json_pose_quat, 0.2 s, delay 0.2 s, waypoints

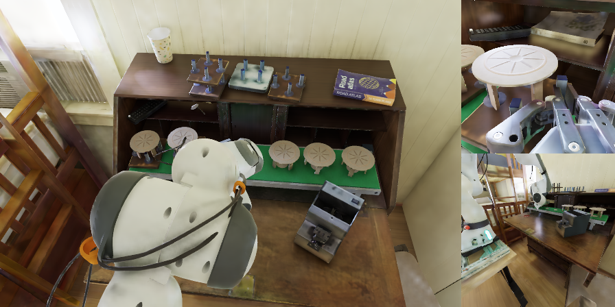R 681 -115 154, 92 31 -24, 32 -95 0, 13. Camera -18 -202 947, 64 -1 -77, -6 -100 -4
{"arm": {"position": [0.681, -0.115, 0.154], "rotation": [0.100, -0.777, -0.127, -0.608], "gripper": 0.013}}

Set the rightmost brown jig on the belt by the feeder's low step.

{"arm": {"position": [0.605, -0.144, 0.161], "rotation": [0.105, -0.777, -0.132, -0.607], "gripper": 0.000}}
